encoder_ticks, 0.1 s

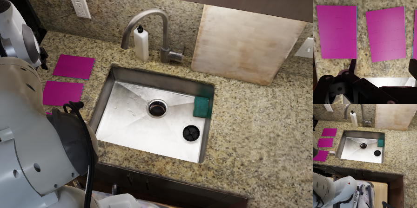R joints 26 1 7 -118 4 122 129, 466 328 220, 1 9 -100, 99 -12 0, 79. Camera -3 -165 1023, 46 5 -89, 12 -99 0
2346,2061,2132,709,2092,3440,3519,79

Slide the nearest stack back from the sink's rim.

2345,2069,2130,719,2090,3436,3519,79
